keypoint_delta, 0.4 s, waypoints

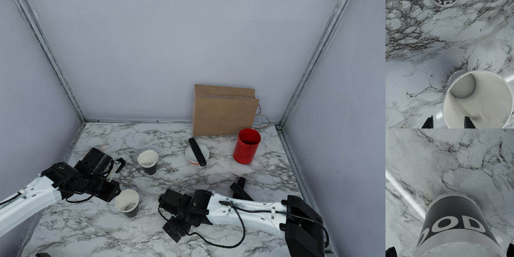R -28 766 259, -24 95 19, 62 0 78, 94. L -267 702 339, 22 93 29, 91 -8 -42, 28. Camera 853, 2 73 68, 100 -2 0

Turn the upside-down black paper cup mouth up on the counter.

R503523502503501500504500499 L500500500505500498497500502
